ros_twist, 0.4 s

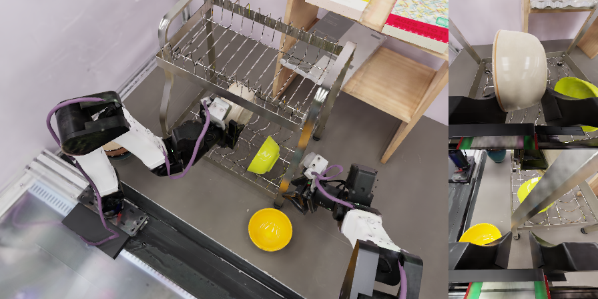R 270 -87 101, 7 94 -34, 100 -7 2, 40. L 359 140 128, 99 -11 -8, -11 -99 0, 59. Camera -165 -161 984, 43 27 -86, 53 -85 0

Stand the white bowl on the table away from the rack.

right_twist: {linear: {x: -0.051, y: -0.066, z: 0.060}, angular: {x: -0.22, y: 0.27, z: -0.11}}
right_gripper: {position: 0.040}
left_twist: {linear: {x: -0.097, y: -0.037, z: 0.031}, angular: {x: 0.46, y: -0.06, z: -0.26}}
left_gripper: {position: 0.019}
